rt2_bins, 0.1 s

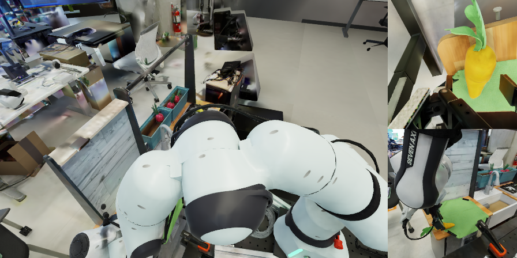R 506 214 44, -10 -35 -93, 98 -22 -2, 59. Camera 218 343 911, 30 -66 -69, -91 -41 0

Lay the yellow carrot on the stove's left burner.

0 128 128 126 128 128 128 75
